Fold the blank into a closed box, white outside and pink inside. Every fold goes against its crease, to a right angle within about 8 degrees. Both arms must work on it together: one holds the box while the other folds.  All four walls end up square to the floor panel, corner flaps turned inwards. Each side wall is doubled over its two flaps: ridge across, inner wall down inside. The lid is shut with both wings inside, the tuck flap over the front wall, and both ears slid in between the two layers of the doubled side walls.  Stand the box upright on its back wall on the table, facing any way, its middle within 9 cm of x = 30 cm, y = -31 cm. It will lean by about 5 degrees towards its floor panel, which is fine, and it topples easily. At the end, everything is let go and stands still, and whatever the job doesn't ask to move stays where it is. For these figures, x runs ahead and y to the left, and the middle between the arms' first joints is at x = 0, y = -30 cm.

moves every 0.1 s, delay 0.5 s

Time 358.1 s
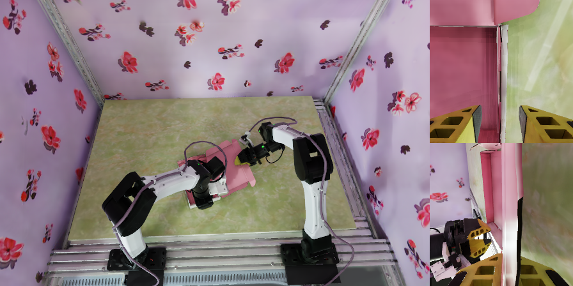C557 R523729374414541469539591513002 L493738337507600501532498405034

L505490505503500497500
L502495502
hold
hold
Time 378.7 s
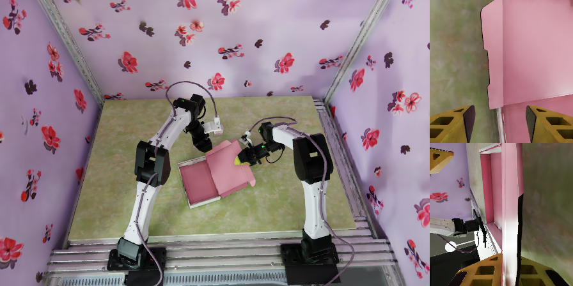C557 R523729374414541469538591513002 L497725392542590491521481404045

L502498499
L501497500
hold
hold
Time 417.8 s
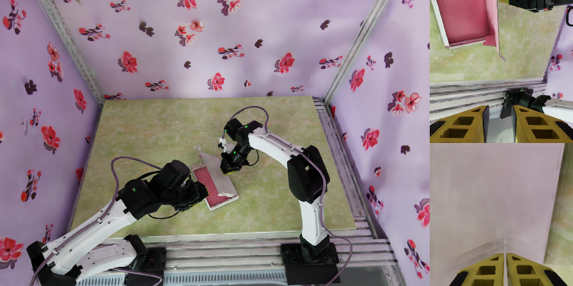C557 R511726361459588476581547534000 L497692324562574526568433530021

R499488501502500503500 L502523506490489501500
R500492501 L502523505491489502500
R500497500 L503525505490489502500
L503526505490489502500
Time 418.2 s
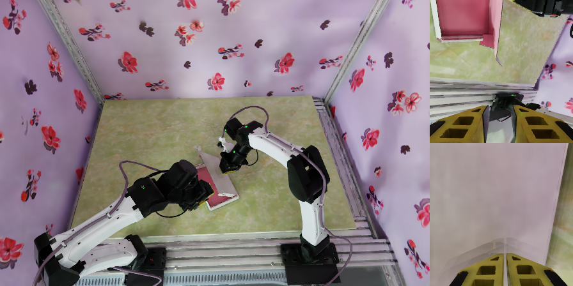C557 R510726361458588477581548534000 L501694326562574526561434543021

L503525505490489502500
L501524504492491503500
L499522502493493503500
L497520501495494504500
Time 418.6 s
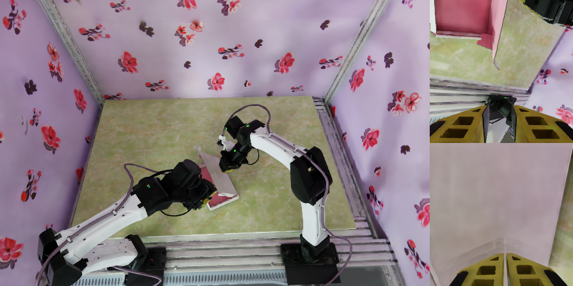C557 R510723361455587478579550535000 L503695327562574526556435551021

L496520501495495504500
L495521501496496505500
L495521501496496505500
L495518501496497504500
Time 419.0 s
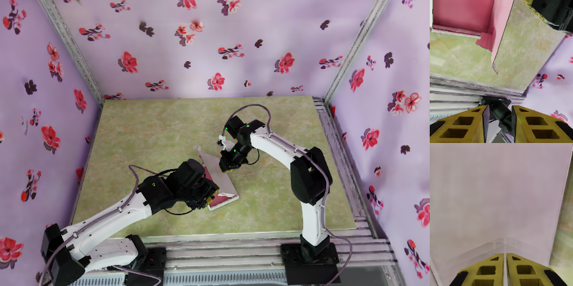C557 R510723361455587478579550535000 L505697328562574526552436557021

L497511501498498502500
L498504501
hold
hold
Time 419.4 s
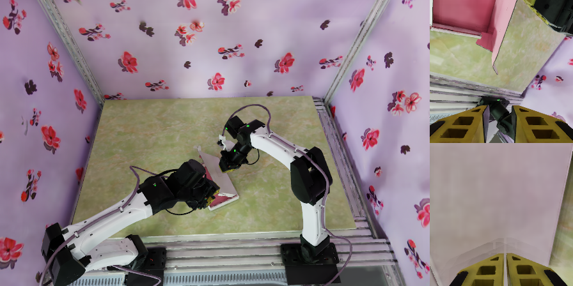C557 R510723361455587478579550535000 L504699328560575526551438560021

hold
L506506504496495499500
L511511507493491498500
L513513509492490497500
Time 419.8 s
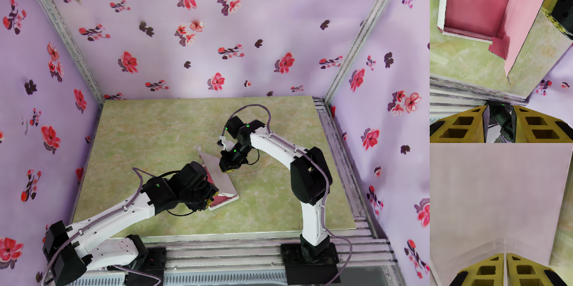C557 R510723361455587478579550535000 L504702328559577525552441562021

L512513508495493497500
L511509506498496498500
L511507505
L508505503
L507505501
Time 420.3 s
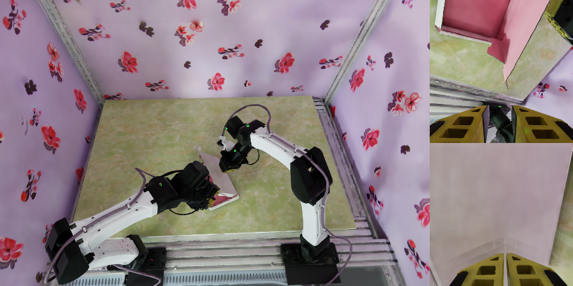C557 R510723361455587478579550535000 L506705330558578525547443568021

L507505501
L508507501
L508508501
L506507500
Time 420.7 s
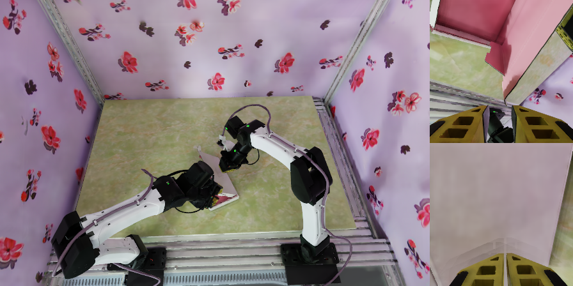C557 R510723361455587478579550535000 L508708332558578526544444571021

L505505499
L503503498
L502502498
L502502498
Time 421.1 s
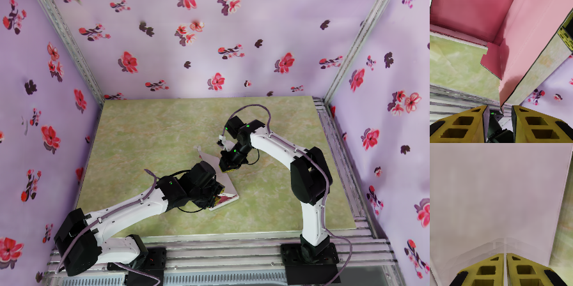C557 R510723361455587478579550535000 L510709333558577526543444571021

L502502498
L501502498
L501502498
hold
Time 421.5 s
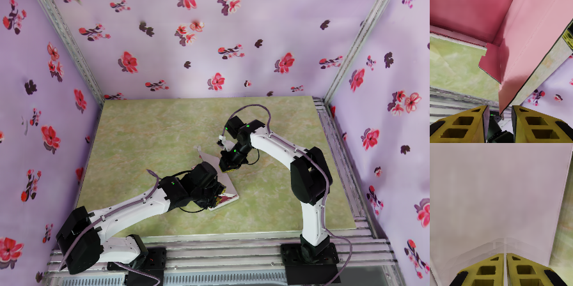C557 R510723361455587478579550535000 L511710333558577526543443570021

hold
hold
hold
hold
L500501498504506502495
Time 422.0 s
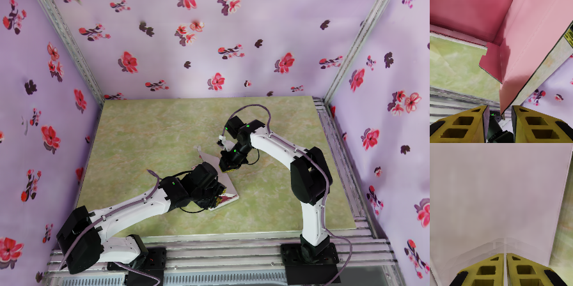C557 R510723361455587478579550535000 L511711333558577526544444570021

L500501496509512504495
L499502495513518505495
L498502496516521506500
L497501498518523507500
L498498498519524506500
L498496499520524506500
L497496499520525506500
L497494499521525506500
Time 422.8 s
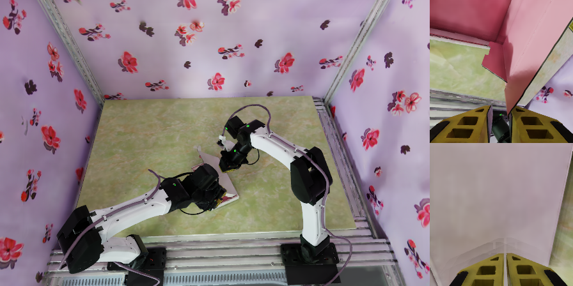C557 R510723361455587478579550535000 L511713331557578525554442561014

L498493499521525505500
L497493500521525505495
L497492500521525504495
L497491501521525504500
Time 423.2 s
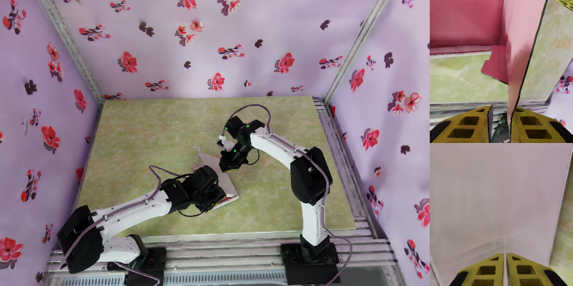C557 R510723361455587478579550535000 L510715330556579524569439539014

L497491502521525504500
L498490503521525504500
L498490502521525504500
L498490502521525504500
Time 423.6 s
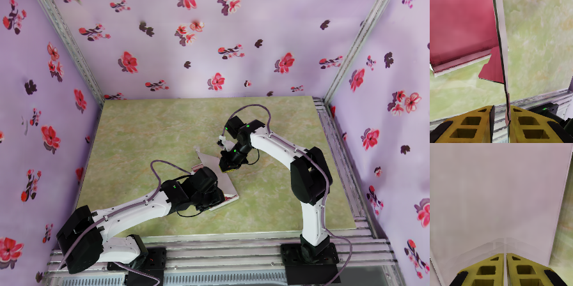C557 R510723361455587478579550535000 L509716330555580523580441513009

L497490503521525504500
L497490504520525504500
L497490504520524504500
L497491505520524504500
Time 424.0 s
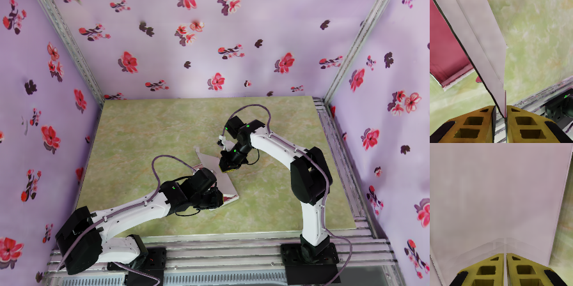C557 R510723361455587478579550535000 L508717329555580523583447485009

L497491504520524504500
L497490505520525504500
L497489506520525503500
L497489506520525503500
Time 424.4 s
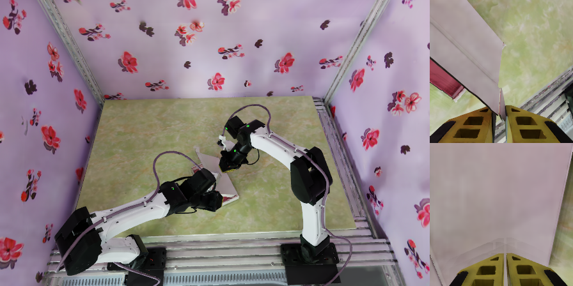C557 R510723361455587478579550535000 L507717330555580524580457458009

L497489506520525503500
L499489504520525503500
L499488504519525503500
L500488503514519501500
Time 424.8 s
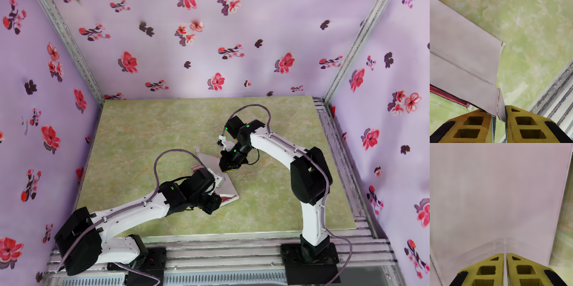C557 R510723361455587478579550535000 L506718330554581524571472436009

L500488503510513499500
L501488501506508497500
L502488500504505496500
L502488500502504496500
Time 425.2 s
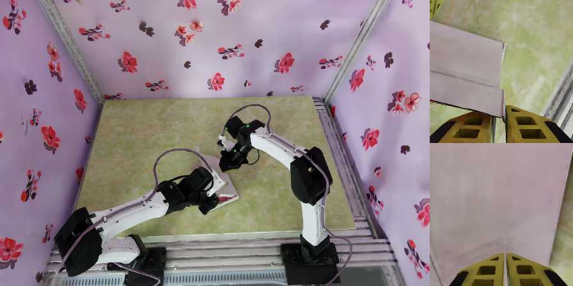C557 R510723361455587478579550535000 L505719332553581525556488418009

L502488500502503495500
L502489500501502496500
L502492500501502497500
L502497499
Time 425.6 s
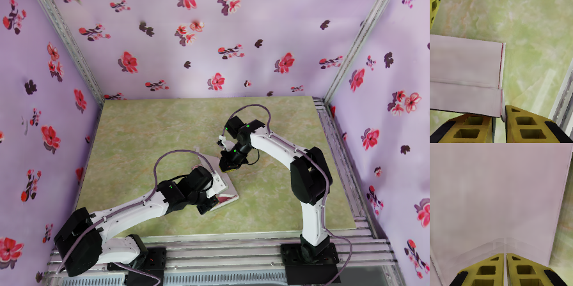C557 R510723361455587478579550535000 L504719332553581526549495413009

hold
hold
hold
hold
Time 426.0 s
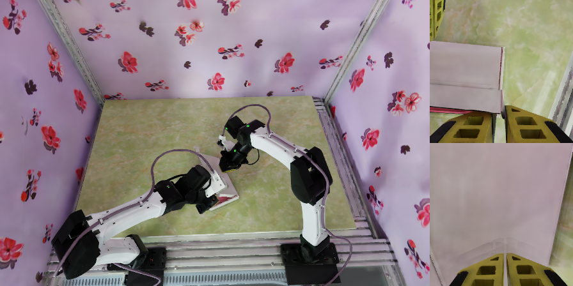C557 R510723361455587478579550535000 L505716332556579526547496412009

L498500502502502500500
L496501502503504501500
L496501502503504501491
L497502500503504502491
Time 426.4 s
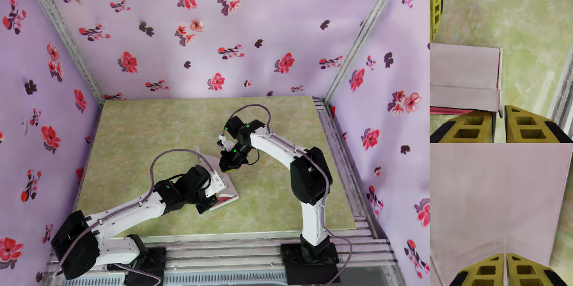C557 R510723361455587478579550535000 L505716332557578526546495412009

L498503499502503502500
L498503499
L498503499
L498503499
L498503499
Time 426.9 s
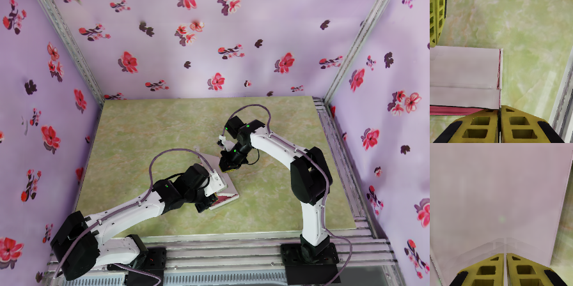C557 R510723361455587478579550535000 L504715333557578526544498410000

L498503500
L498503500
L498502500
hold
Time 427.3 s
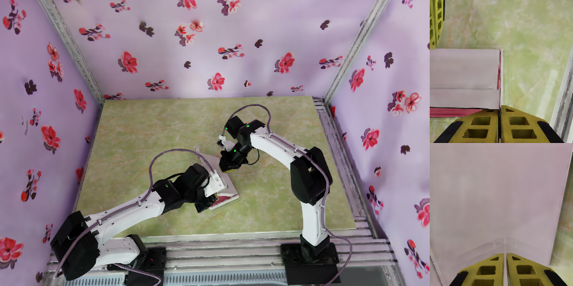C557 R510723361455587478579550535000 L504715333557578526542499409000

hold
hold
L500500500500500500514
L500500500500500500514
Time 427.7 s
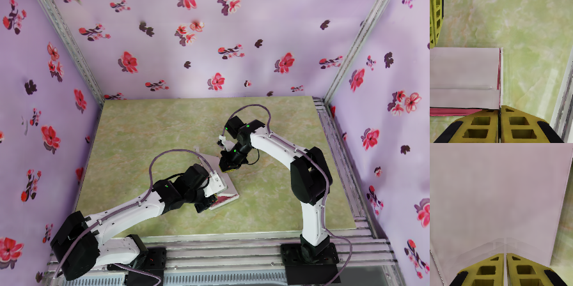C557 R510723361455587478579550535000 L504716333557578526542499409000

L500500500500500500511
hold
hold
hold
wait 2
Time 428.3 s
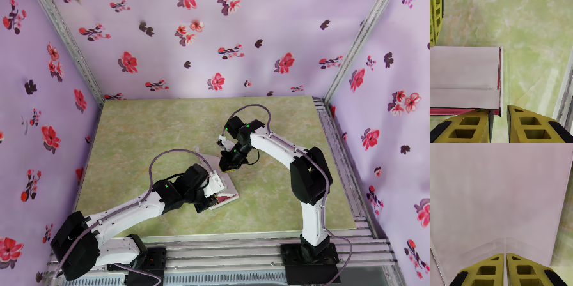C557 R510723361455587478579550535000 L504716333557578526542499409013

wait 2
L495493497
L489486495
L484481493
L482478491
L484484501503506503510
L486487512507512504510
L488488521511516505506
L490488523513520505500
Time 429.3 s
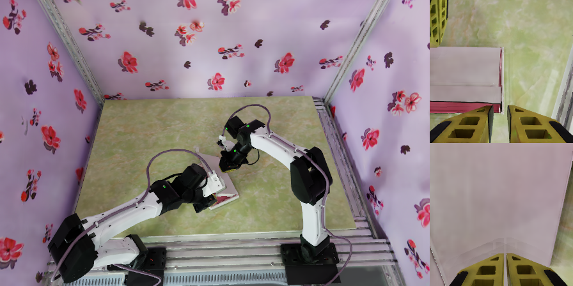C557 R510723361455587478579550535000 L502713333558577528543500410014

L493490522514522506500
L494492522514523506500
L494493521514524506500
L494492522514524506500
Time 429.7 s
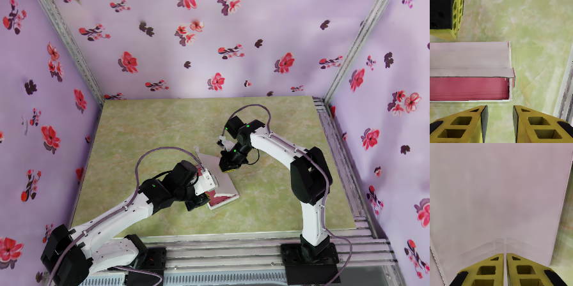C557 R510723361455587478579550535000 L495710336557577529539506408023

L494491523515524505500
L495491522515524505500
L497493521515523507506
L499494521515522509506
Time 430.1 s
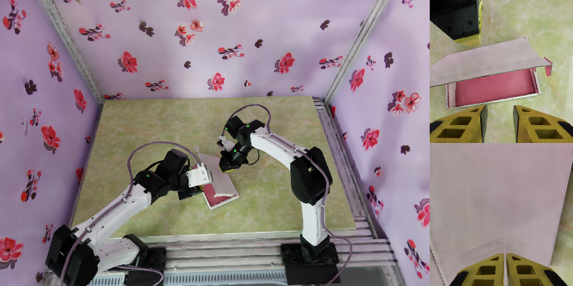C557 R510723361455587478579550535000 L490708344557576530522522405023

L499495521515520511500
L498496522515518512500
L496498522515517512500
L495499524515516513500
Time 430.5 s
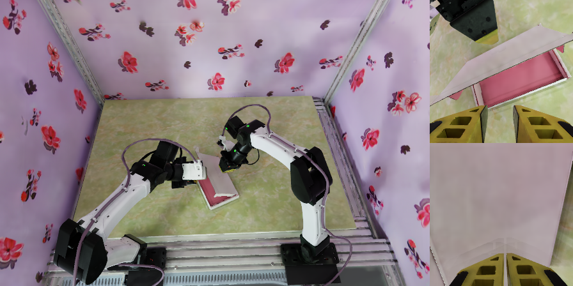C557 R510723361455587478579550535000 L486706353558575532502538407026

L493500526516514514500
L493499528517514515500
L492499529517514515500
L492497532518514514500
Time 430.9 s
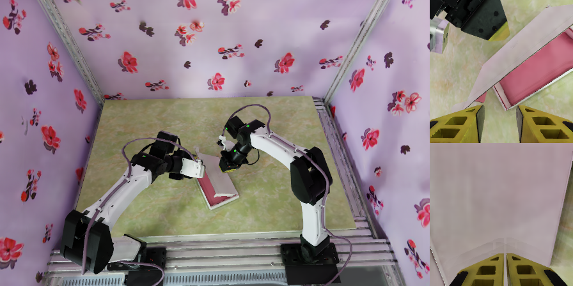C557 R510723361455587478579550535000 L486705359557575534481552417029

L495498525514509510500
L496497524513509509500
L497497523512508509500
L496497525512508509500
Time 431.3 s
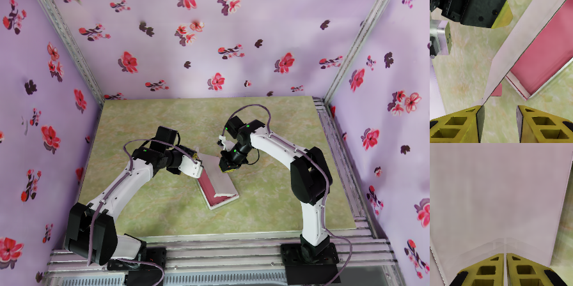C557 R510723361455587478579550535000 L483705365553576537463560429029

L497497521509505507500
L498497519508504506500
L499497519508504506500
L498497520508504506500
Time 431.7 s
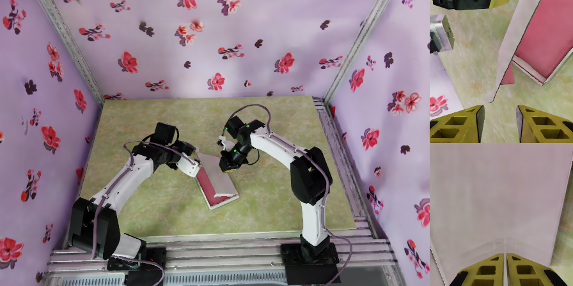C557 R510723361455587478579550535000 L481705370550576541450564442029

L497497521508504506500
L497497521508504506500
L498497518507503505500
L499498515505502504500
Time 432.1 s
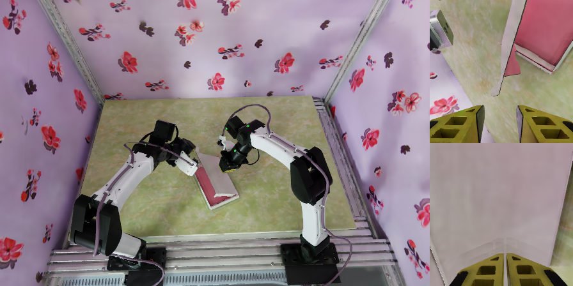C557 R510723361455587478579550535000 L481705374549575544443566450029

L500498513503501503500
L500498512502501503500
L500499509502501502500
L499499505
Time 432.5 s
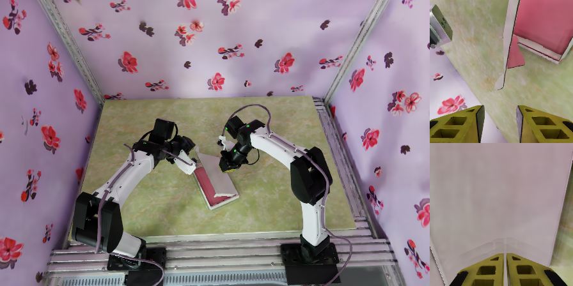C557 R510723361455587478579550535000 L480705376548574547439566457029

L499500502
hold
hold
hold
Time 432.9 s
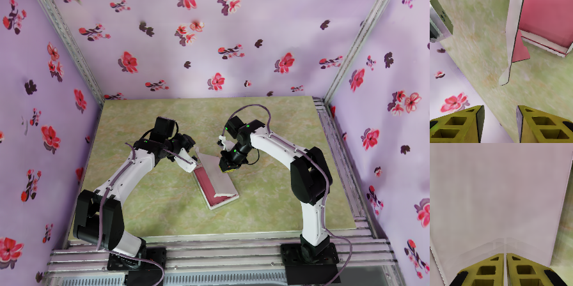C557 R510723361455587478579550535000 L480704379546574548438566458029

hold
L505508502497498499500
L508515505496496498500
L508518506495494498500
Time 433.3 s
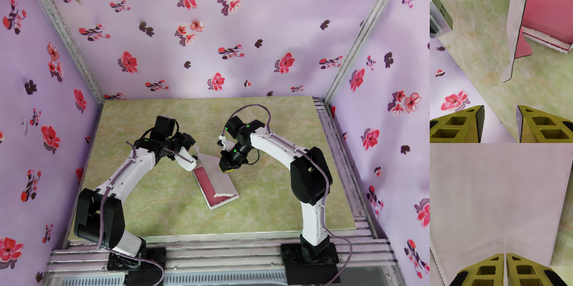C557 R510723361455587478579550535000 L479704380546574549438566458029

L509516505496495497500
L510512503498496497500
L510511502498497498500
L508510499498497498500
L506512498497497499500
L506512498497497499500
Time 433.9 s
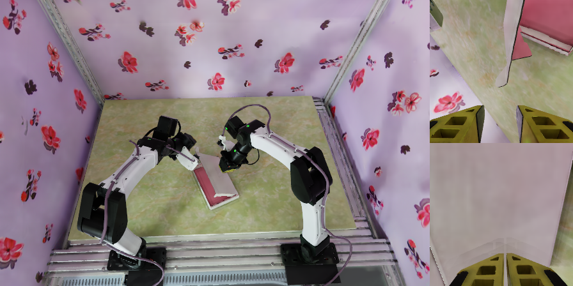C557 R510723361455587478579550535000 L481708382544576548439565454029

L506514498497498499500
L507516497496498499500
L506514497497498499500
L504512496497498499500
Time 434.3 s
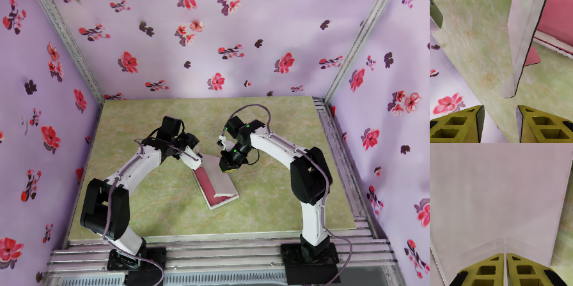C557 R510723361455587478579550535000 L483709384545575549440566455029

L502510495497498499500
L501510494496498499500
L501511493496498499500
L501511493496498499500
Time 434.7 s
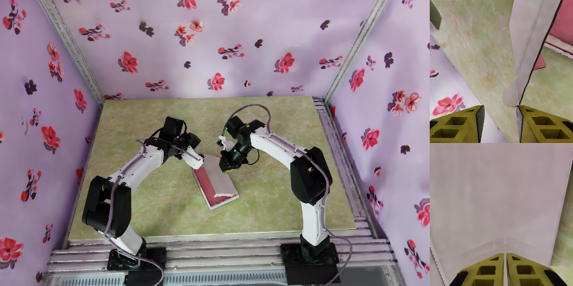C557 R510723361455587478579550535000 L484711385545575549440566455029

L501511493496498499500
L500508494497499500500
L500504497
hold
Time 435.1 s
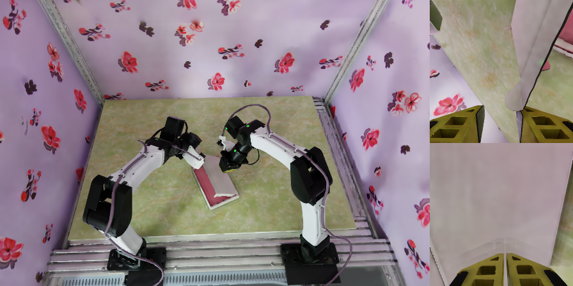C557 R510723361455587478579550535000 L485711385545574550440566455029

hold
hold
hold
hold
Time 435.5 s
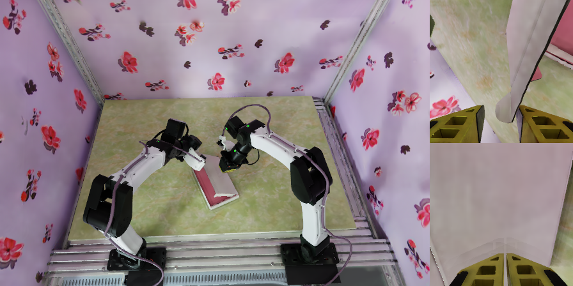C557 R510723361455587478579550535000 L485713384545575548441565452029

L499501500494496496495
L498502500487493493495
L497503499482490489494
L498500498479489486500
L496495499478488484494
L497493498478487483495
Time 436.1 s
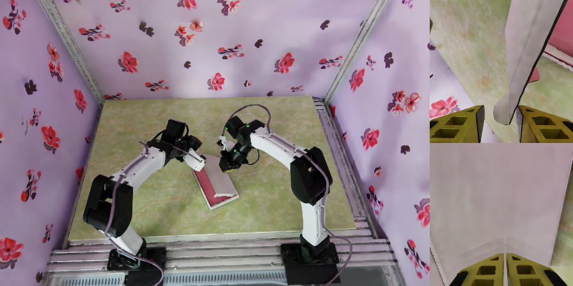C557 R510723361455587478579550535000 L485714384544576548442565451027

L499494496477487482494
L500495493477487481500
L500495492478486482500
L501493493480484484500
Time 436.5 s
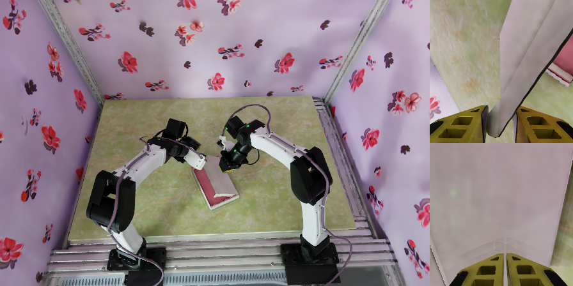C557 R510723361455587478579550535000 L484717383546579541454561435020

L501493493480483486495
L501494492480482487495
L500495491480481487500
L499496491480481487500
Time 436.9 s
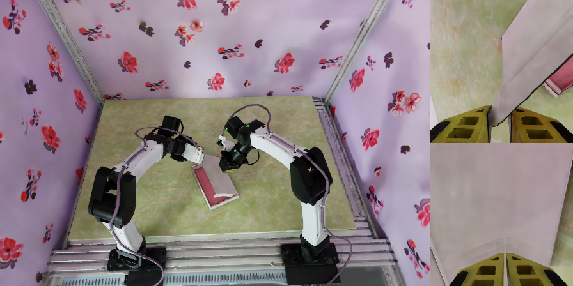C557 R510723361455587478579550535000 L483718383552578533473552419015

L499496491480481487500
L498496490480480488500
L498495491480480488500
L499494491480480487500
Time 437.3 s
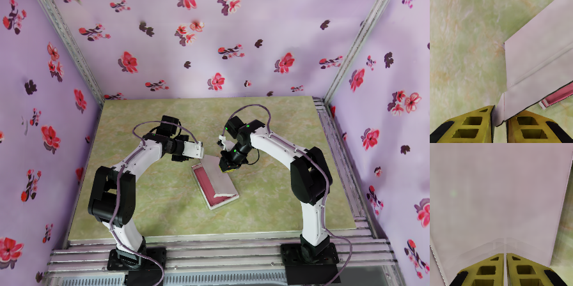C557 R510723361455587478579550535000 L483718382555577531493542409010

L499493491481480487500
L499493490481480487500
L499491492487486490500
L500487495493492492500
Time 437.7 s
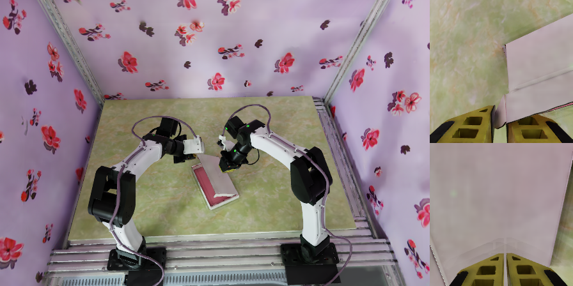C557 R510723361455587478579550535000 L484719381556578530515526405010

L500485497497496493500
L500485497499499494500
L500485497500500495500
L500485497500500495500
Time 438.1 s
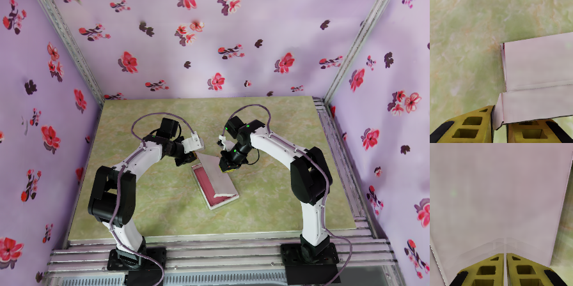C557 R510723361455587478579550535000 L484721379556578527535508406010

L499486497501500496500
L500489497501500497500
L500495497
L500501498
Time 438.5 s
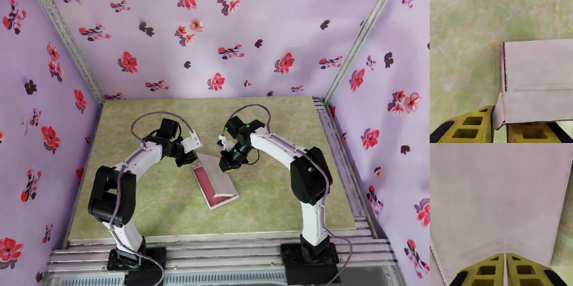C557 R510723361455587478579550535000 L484721378557578527538504408010

L499504498
L499504499
L499504499
L499503499
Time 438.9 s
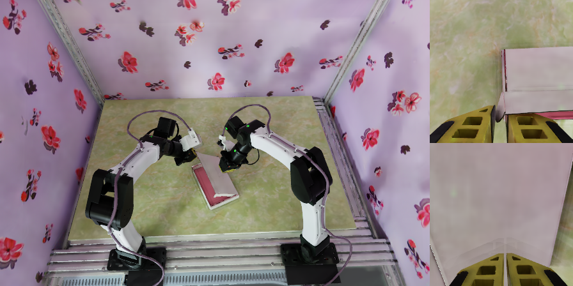C557 R510723361455587478579550535000 L484716378560575529538505408010

L499503500
L499503500
L499502501
L499502501
L499502501
hold
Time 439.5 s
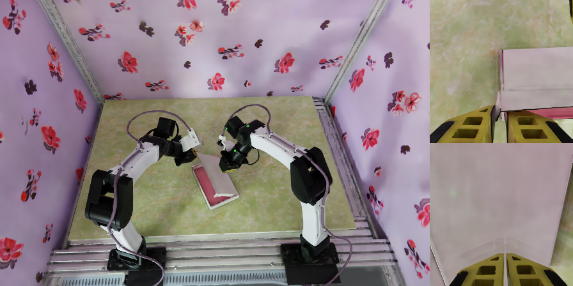C557 R510723361455587478579550535000 L484717378560575528538504408010

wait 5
L498501500498498500500
L497501500497495499500
L497501500496494499490
L498501500497495499490
L499499501498496499500
L499499501499497499500
hold
hold
L500498501
